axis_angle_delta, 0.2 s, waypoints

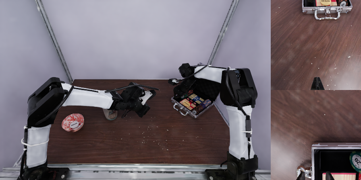R 465 -272 73, 22 18 -96, 60 -80 -1, 32. L 304 -60 121, 41 -63 -66, -84 -54 0, 0. Camera -178 6 652, 77 1 -63, 1 -100 0

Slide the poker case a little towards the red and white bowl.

right position: 0.1 0.0 -0.1; rotation: -0.02 0.98 -0.17 0.2; gripper: 3.2
